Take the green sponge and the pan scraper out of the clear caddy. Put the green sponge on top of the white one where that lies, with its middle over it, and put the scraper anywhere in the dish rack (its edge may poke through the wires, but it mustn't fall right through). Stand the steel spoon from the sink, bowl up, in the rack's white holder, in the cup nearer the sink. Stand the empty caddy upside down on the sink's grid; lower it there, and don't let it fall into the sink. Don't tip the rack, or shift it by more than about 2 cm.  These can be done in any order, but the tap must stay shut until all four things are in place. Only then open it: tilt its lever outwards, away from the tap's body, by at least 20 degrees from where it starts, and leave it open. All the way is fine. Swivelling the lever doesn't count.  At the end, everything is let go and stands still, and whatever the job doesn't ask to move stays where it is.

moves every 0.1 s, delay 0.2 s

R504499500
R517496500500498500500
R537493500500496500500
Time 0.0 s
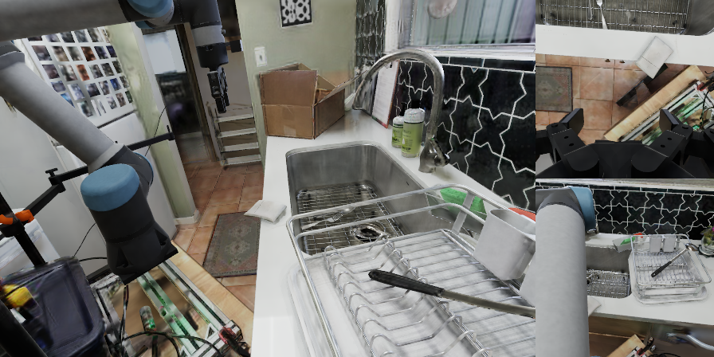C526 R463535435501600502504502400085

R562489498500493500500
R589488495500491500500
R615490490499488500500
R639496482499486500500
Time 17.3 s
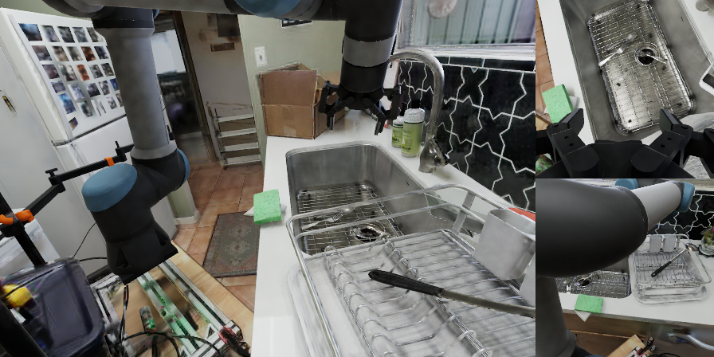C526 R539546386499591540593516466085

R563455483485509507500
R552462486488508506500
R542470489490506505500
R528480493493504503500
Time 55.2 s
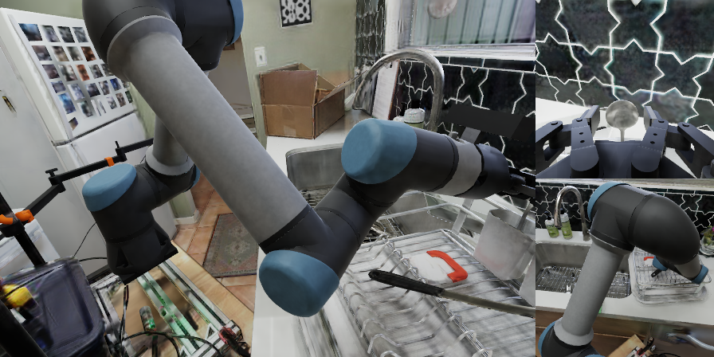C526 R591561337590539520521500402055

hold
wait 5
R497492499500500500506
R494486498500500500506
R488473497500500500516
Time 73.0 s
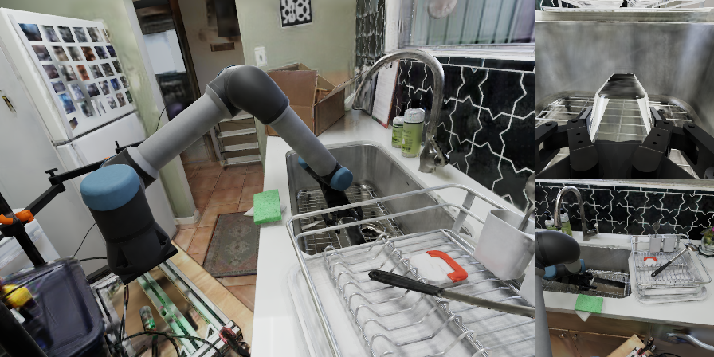C526 R544639419506526404400500494057

R499521503499500500490
R499521504
R499520505
R499520505
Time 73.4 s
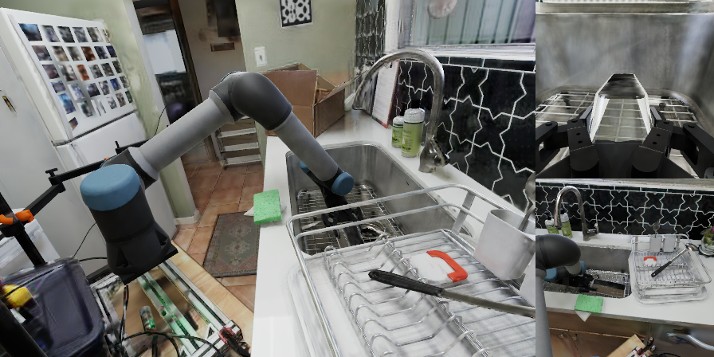C526 R544644419506525403400500494057

R499519505
R499519505
R499519505
R498519505
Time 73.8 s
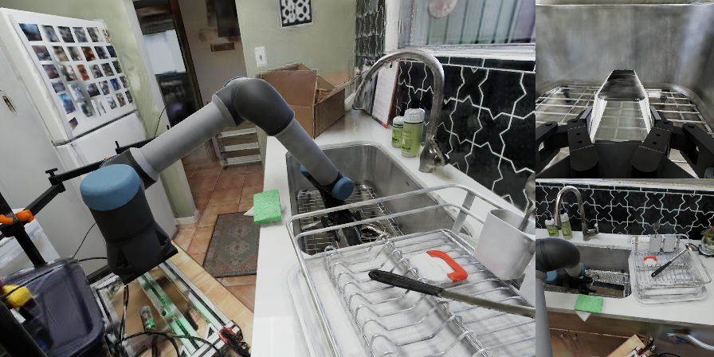C526 R544649421506524403400500494057

R498517504
R498515504
R498511502
R499507502
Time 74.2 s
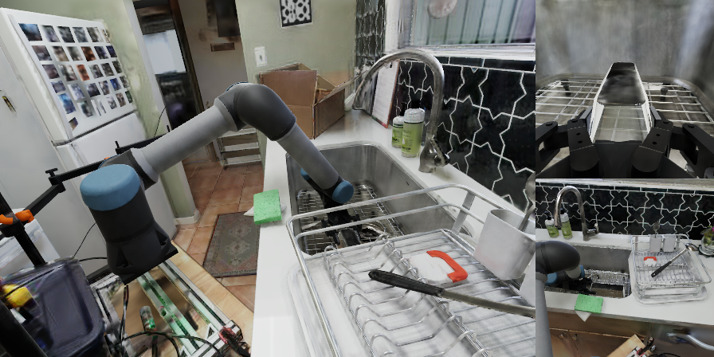C526 R544653422506524403400500494057

R499505501500500500528
R499503500500500500528
R499502500500500500528
R499501500500500500528
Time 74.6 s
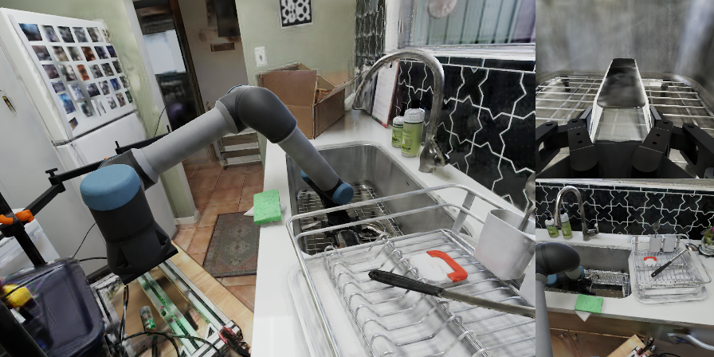C526 R544655422506524403400500494057

R499501500500500500528
R499501500500501500514
hold
hold
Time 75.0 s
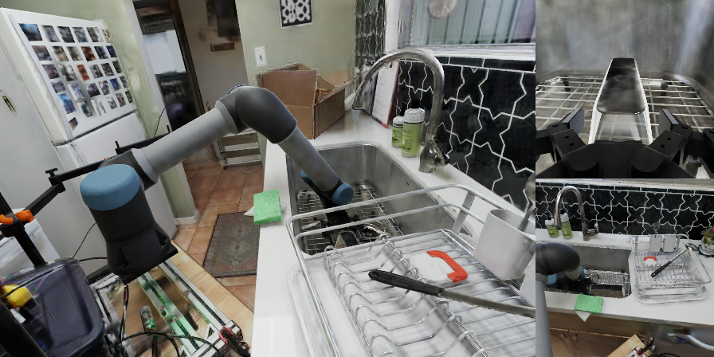C526 R544655422506524403400500494085

hold
hold
hold
hold
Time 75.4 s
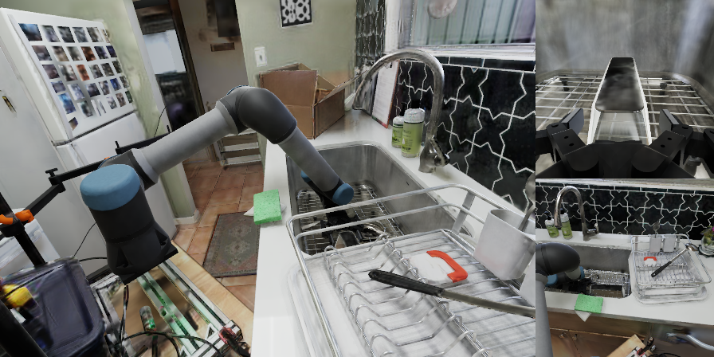C526 R544655422506524403400500494085

hold
R500492500
R500484501
R500470503
R500456504
R501445506502498500500
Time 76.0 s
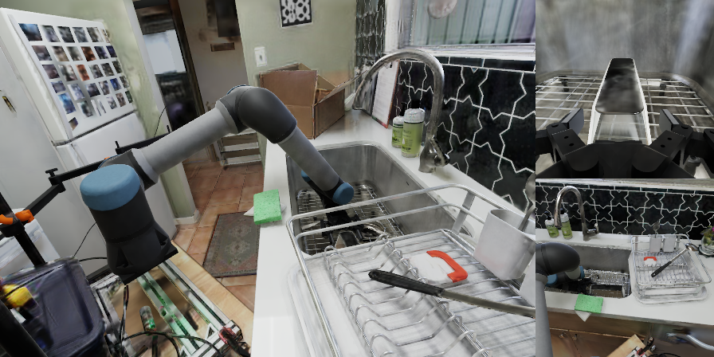C526 R544654422505524403400500494085

R502438507503497501500
R506432509509494502491
R509428510514491503491
R513425512519488504482
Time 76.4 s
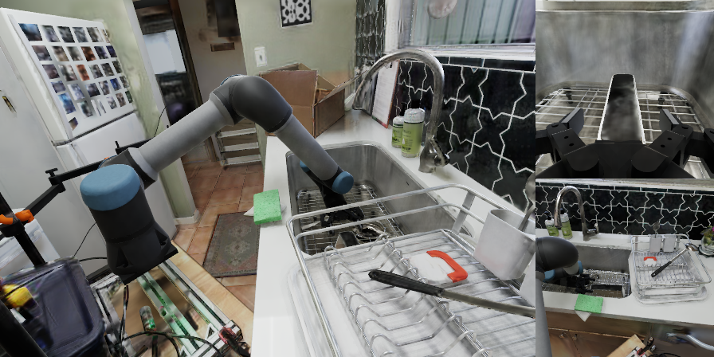C526 R544643423506525403400499494085

R516422513523485505482
R518420513525483506478
R519419513526482506483
R519418513526482506479
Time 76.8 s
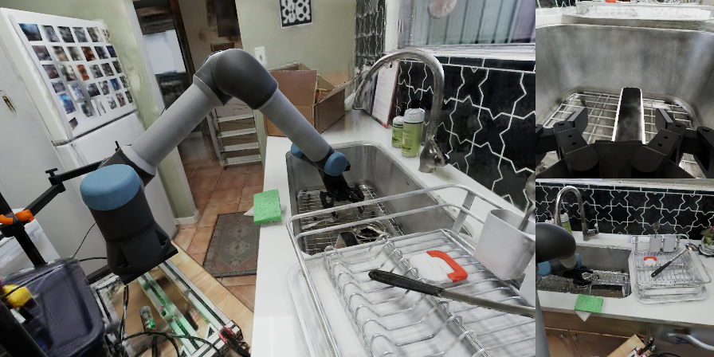C526 R547626426513539409401498485074

R519418514527481506483
R519418514527481506479
R519418514527481506483
R519418514527482506478
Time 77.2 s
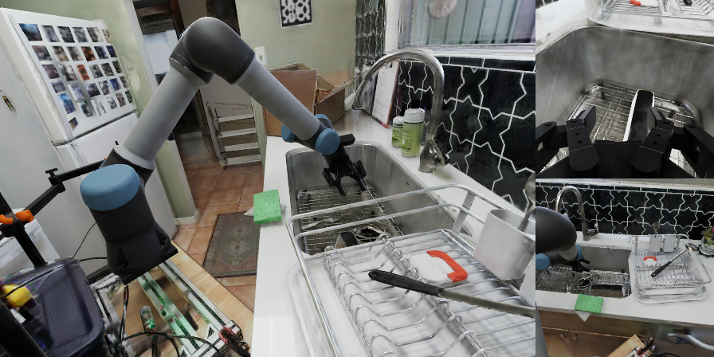C526 R552608429522559422404497471057

R519418514527482506483
R518418514527482506479
R518418514527482506483
R518417514527482506479
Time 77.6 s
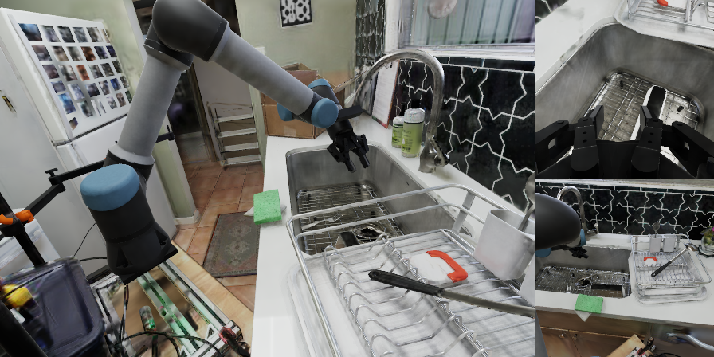C526 R556589433528576441410500456040

R518416514527482505483
R517421513525483505478
R516426512524485504483
R512439510519488503487
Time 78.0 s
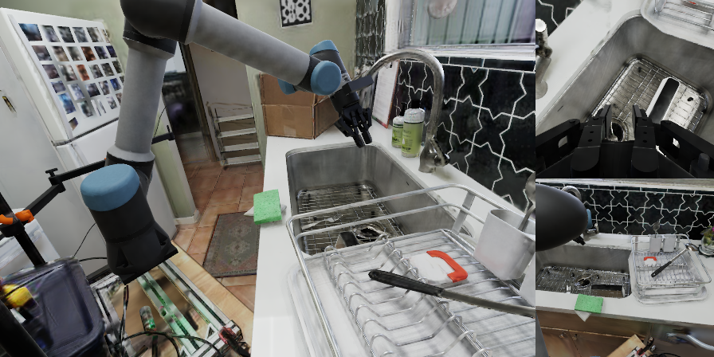C526 R561571436531588465417506444023

R510451508515490503492
R506466505510493502500
R504477503506496501500
R502486501503498500500
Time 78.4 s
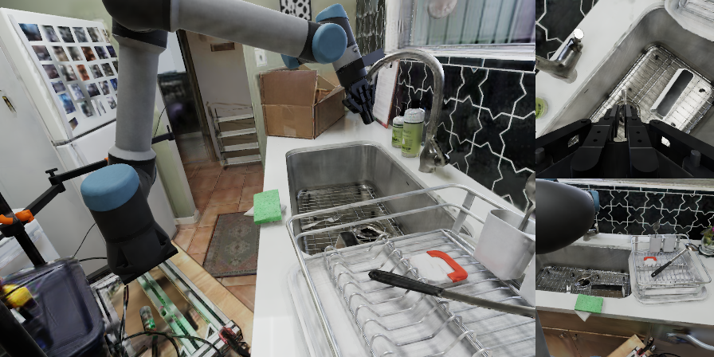C526 R564556439530594484423514438008

R501491500
R500493500
R500494500
R500495500
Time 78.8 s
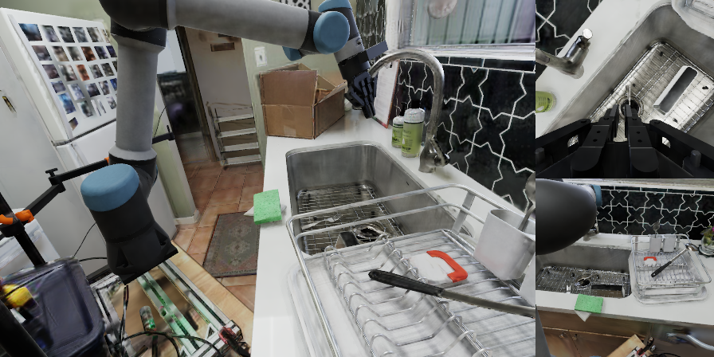C526 R565553439530595488425515436008

R500497499
hold
hold
hold
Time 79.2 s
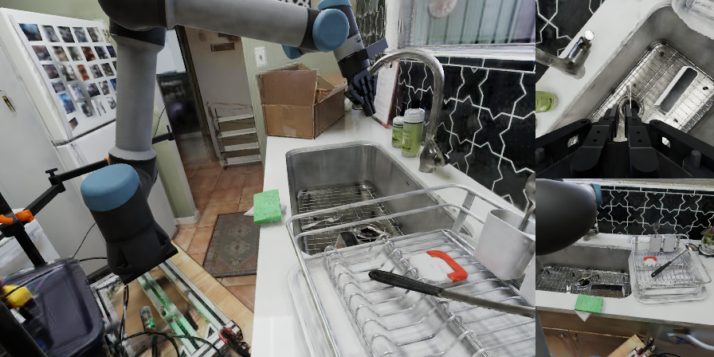C526 R565552439530595488425516436008

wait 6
R510504500503503500500
R536512500511512501500
R570523497520524501500
R598533492528535502500
R609539487532539503500
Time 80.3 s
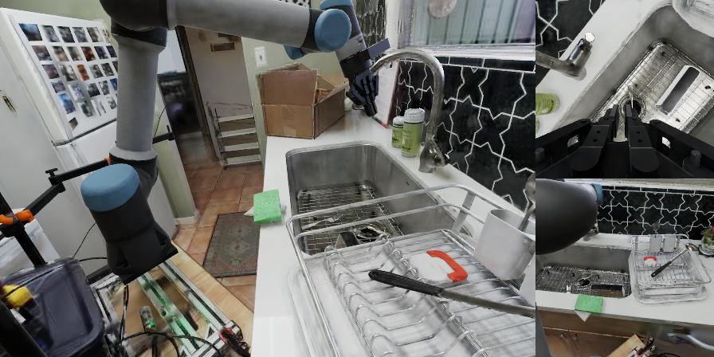C526 R568552439530595490423518439008

R597536485528535503500
R569527488520525502500
R543517491513516502500
R523510495507509501500
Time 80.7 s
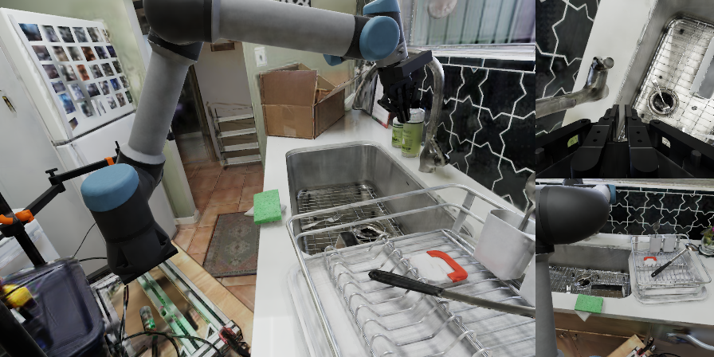C526 R591560437528596504409528469008

R511505498504504501500
R505503499
R503502500
hold
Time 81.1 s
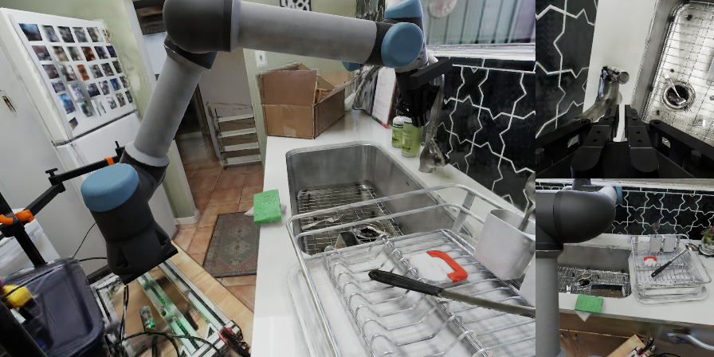C526 R599563435528596509406529481008

hold
hold
hold
hold
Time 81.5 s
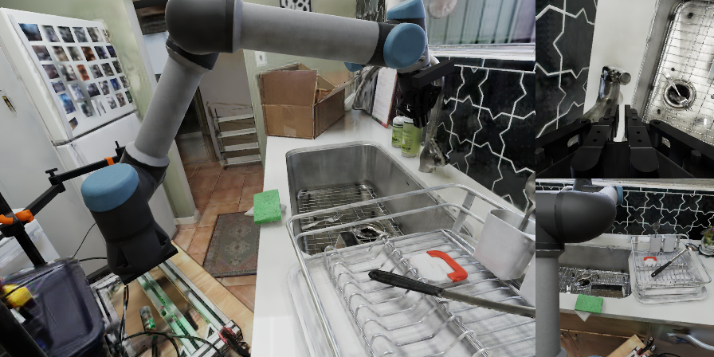C526 R599564435527596510406529482008

hold
R501504499
R504509498
R506514497
R508518496
R509520495
R510520495
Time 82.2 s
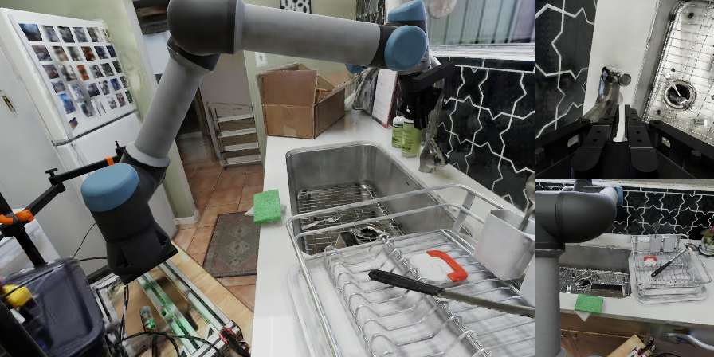C526 R600566435527596510406529481008

R510519493
R510517491
R509513487
R509510483
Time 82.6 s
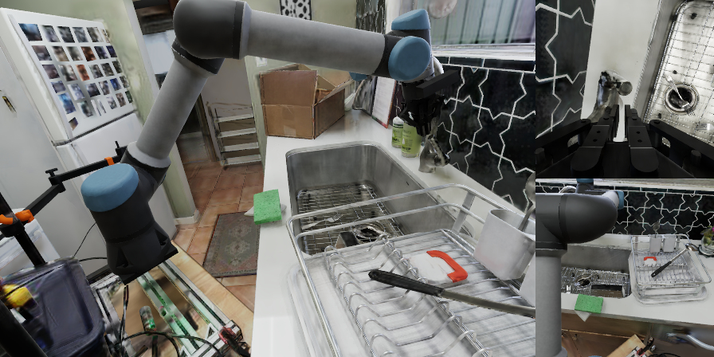C526 R602570433527596510406528481008

R509507481
R509506479
R509505479
R509506480
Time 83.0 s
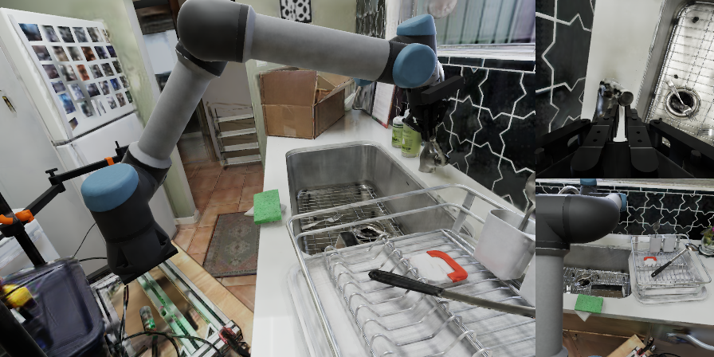C526 R604573430527596510406528481008

R508505482
R508505485
R506503489
R504502493
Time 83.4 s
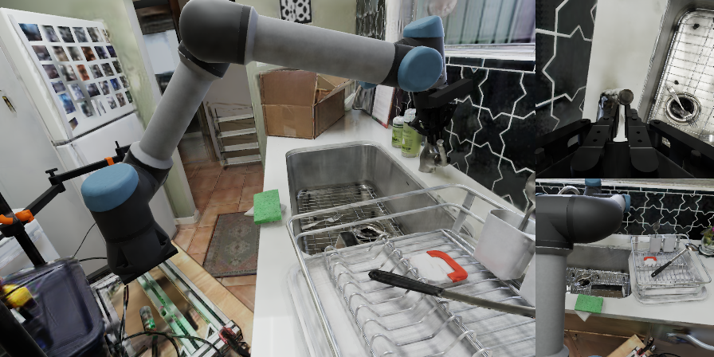C526 R606575425527596510406528481008

R503501496
R502500498
R500494499
R497487500
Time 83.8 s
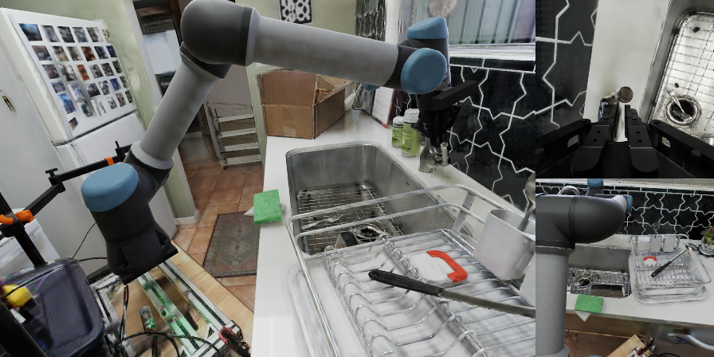C526 R606575423527596510406528481008

R493475501
R489463502
R488453502500500499518
R487447502500500499518
R488443501500500499540
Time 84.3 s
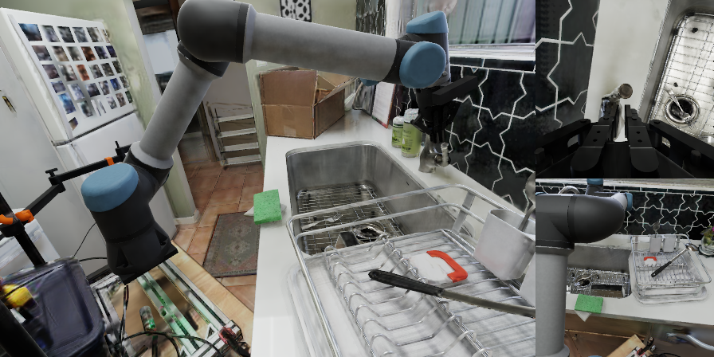C526 R605572423527596510406528481008

R490441501500500499540
R491444500500500500540
R493448500500500500540
R494457500500500500540
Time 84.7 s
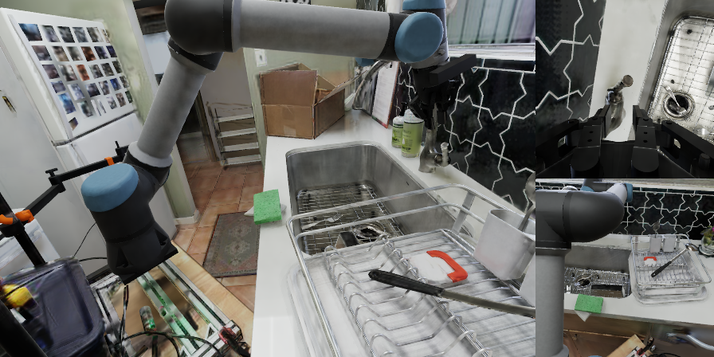C526 R603560423527596510406529481030

R495465500500500499538
R496475500500500499533
R497482500500500499524
R498488500500500499515
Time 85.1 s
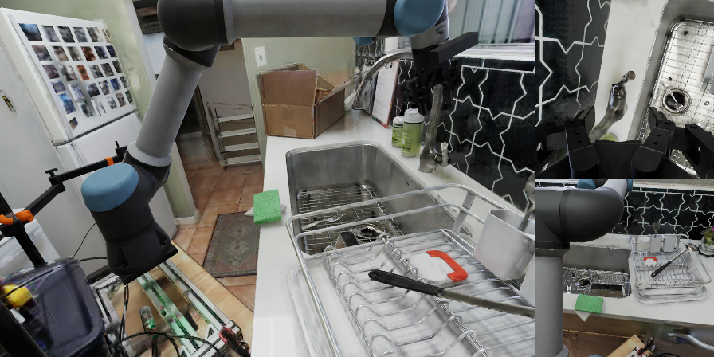C526 R601550423527596510406528481065

R499491500500500499506
R499493500
R499494500
R499495500
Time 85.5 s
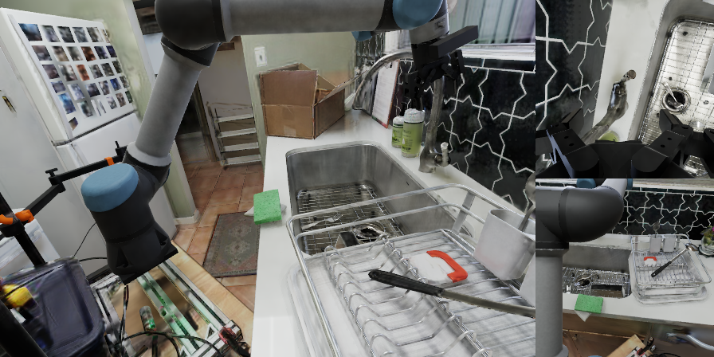C526 R601548423527596510406529481085

R499496500
hold
hold
hold
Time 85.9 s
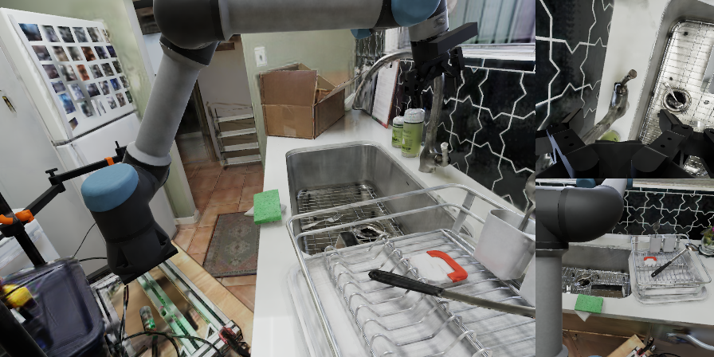C526 R601546423528596510406529481085

R500503500
R500503500
R500503500
R500502500
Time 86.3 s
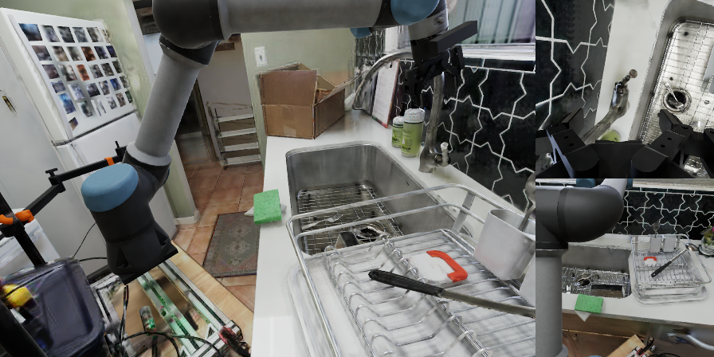C526 R601546423528595510406530481085

R500502500
hold
hold
hold
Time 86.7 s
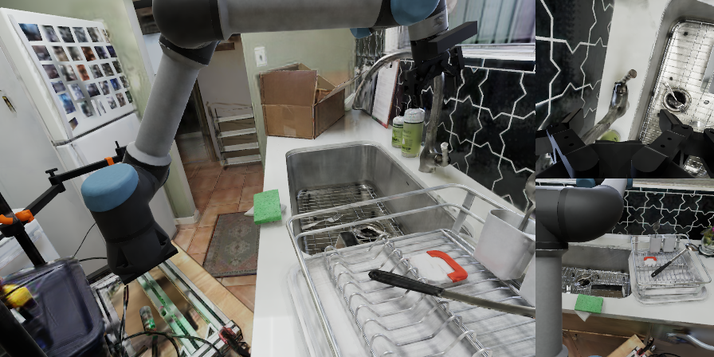C526 R601546423528596510406529481085

hold
hold
hold
hold
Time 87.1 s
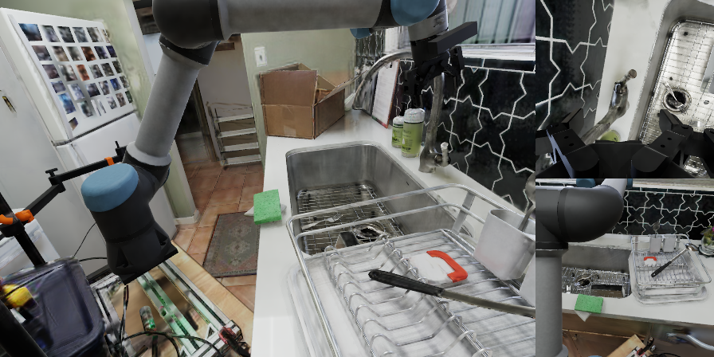C526 R601546423528596510406529481085

hold
hold
hold
hold
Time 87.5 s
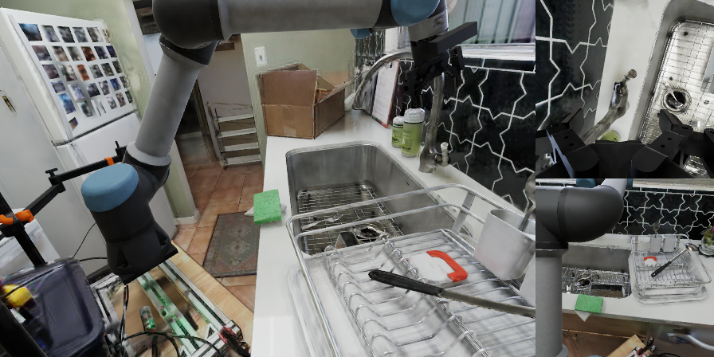C526 R601546423528596510406529481085

done
